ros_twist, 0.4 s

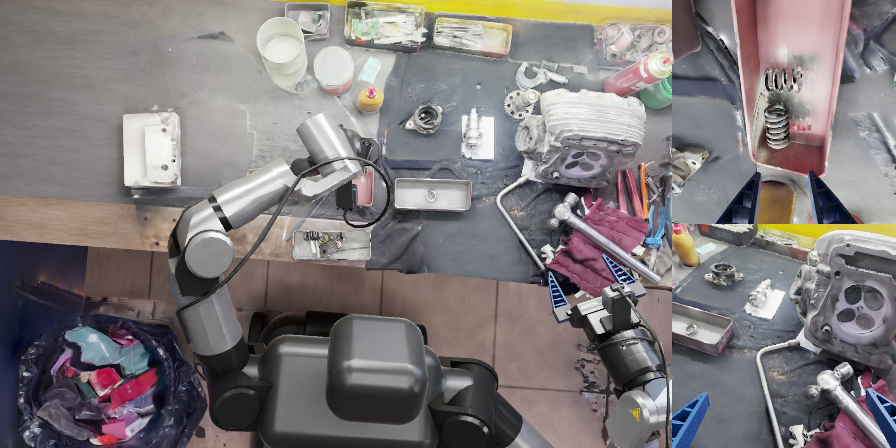R 248 -415 223, 77 30 -57, 39 -92 4, 101. L 467 19 91, 16 -19 -97, -5 98 -20, 29. Camera 246 44 1403, 4 0 -100, 8 -100 0

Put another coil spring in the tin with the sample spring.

right_twist: {linear: {x: 0.000, y: 0.000, z: 0.000}, angular: {x: 0.00, y: 0.00, z: 0.00}}
right_gripper: {position: 0.101}
left_twist: {linear: {x: -0.217, y: 0.084, z: -0.020}, angular: {x: 0.25, y: 0.22, z: 0.06}}
left_gripper: {position: 0.048}
